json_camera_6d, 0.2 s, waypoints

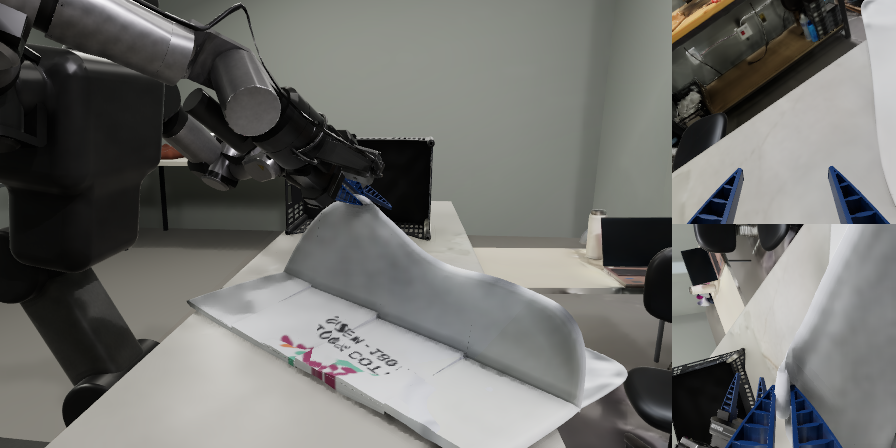R 34 -43 797, 55 44 71, -39 89 -24, 9. L 94 -23 1059, 84 47 -27, -52 53 -67, 57. Camera 337, 0 -98 -21
{"right": {"position": [0.034, -0.043, 0.797], "rotation": [0.733, 0.145, -0.665, -0.395, 0.887, -0.241], "gripper": 0.009}, "left": {"position": [0.094, -0.023, 1.059], "rotation": [0.174, -0.703, -0.690, -0.518, 0.530, -0.671], "gripper": 0.057}}

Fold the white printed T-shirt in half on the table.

{"right": {"position": [0.044, -0.034, 0.805], "rotation": [0.727, 0.138, -0.672, -0.407, 0.875, -0.261], "gripper": 0.000}, "left": {"position": [0.091, -0.041, 1.083], "rotation": [0.127, -0.688, -0.715, -0.467, 0.594, -0.655], "gripper": 0.057}}
